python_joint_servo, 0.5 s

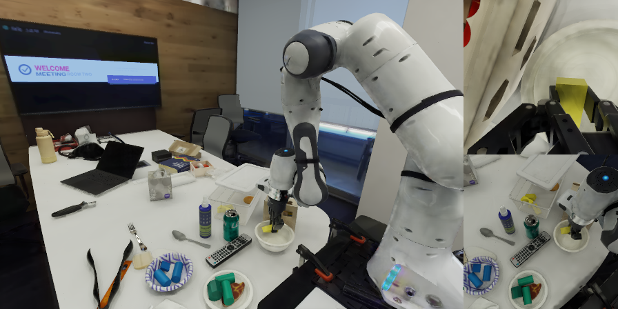R joints 14 43 -24 -144 -39 196 -20, 422 -53 67, 13 -11 -99, -80 58 -17, 31. Camera -35 584 637, 71 -63 -33, -66 -75 2
arm.servo_j([0.236, 0.751, -0.417, -2.517, -0.681, 3.419, -0.345])
arm.gripper.move(0.031)

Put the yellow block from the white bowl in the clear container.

arm.servo_j([0.207, 0.664, -0.415, -2.578, -0.726, 3.400, -0.366])
arm.gripper.move(0.000)
